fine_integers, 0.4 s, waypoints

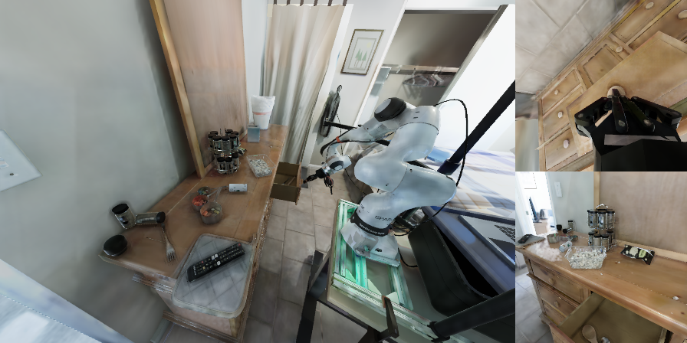R 328 -441 107, 67 18 -72, 25 86 44, 0. Camera 234 598 801, 38 -75 -54, -88 -47 4
32799,-44144,10730,5219,23685,4441,18

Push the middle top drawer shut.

41297,-42158,10553,5346,23412,4562,0
